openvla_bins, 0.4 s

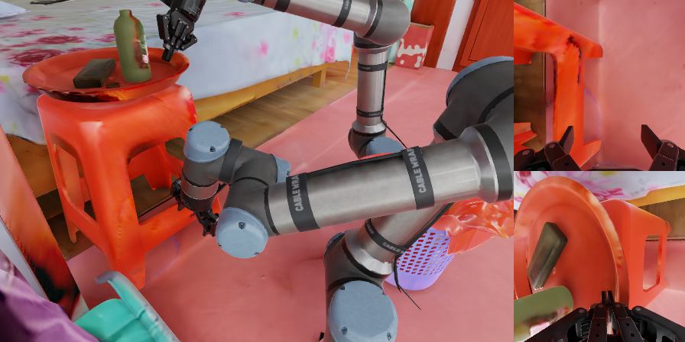R -235 -301 869, -41 91 10, 50 13 85, 5. L -155 123 816, -22 58 79, 72 64 -26, 87. Camera 761, 0 -83 -56

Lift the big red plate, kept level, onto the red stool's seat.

128 130 130 128 128 128 0 128 128 128 128 128 128 253
